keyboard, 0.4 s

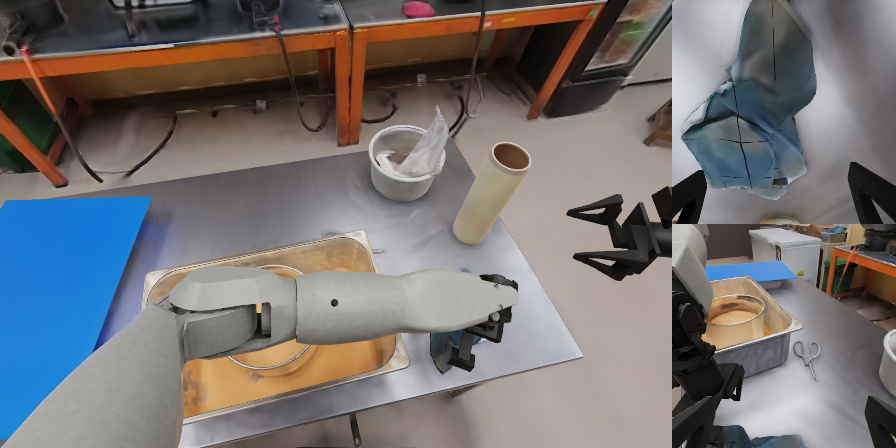R 421 489 318, -95 20 24, 24 0 97, 89. L 266 718 242, 7 98 16, -93 1 36, 88. Base. Head 0 55. Camera 832, -1 82 57, 100 1 0

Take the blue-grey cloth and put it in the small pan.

R> x1 L> a3 f11 w3 k1 z2
